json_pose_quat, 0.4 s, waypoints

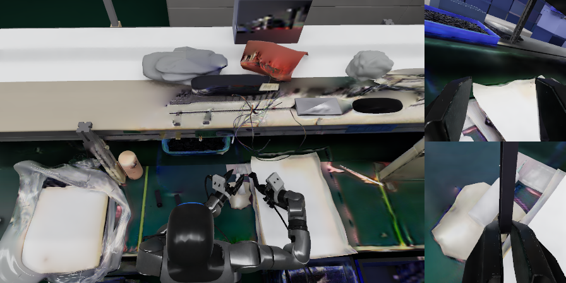R 278 -247 97, 54 65 -54, 69 -70 -15, 7. L 316 -155 152, 79 -62 5, -58 -71 39, 49. Camera -96 -29 1101, 51 -3 -86, -4 -100 1
{"right": {"position": [0.278, -0.247, 0.097], "rotation": [0.243, -0.825, -0.300, -0.413], "gripper": 0.007}, "left": {"position": [0.316, -0.155, 0.152], "rotation": [0.368, 0.685, -0.091, 0.623], "gripper": 0.049}}

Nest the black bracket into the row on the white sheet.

{"right": {"position": [0.219, -0.314, 0.101], "rotation": [0.118, -0.878, -0.395, -0.243], "gripper": 0.000}, "left": {"rotation": [0.369, 0.685, -0.091, 0.622], "gripper": 0.050}}
